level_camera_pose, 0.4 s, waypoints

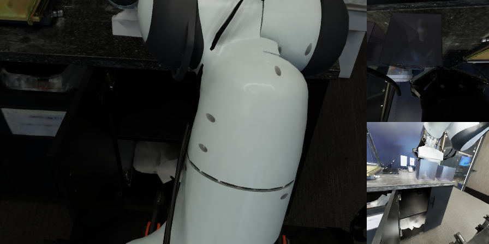R -75 679 969, 9 59 80, -99 1 11, 4. Camera 1245, -1 77 64, 100 1 0
R481670492509559580401501511004

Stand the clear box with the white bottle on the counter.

R481675499509558581401501510000
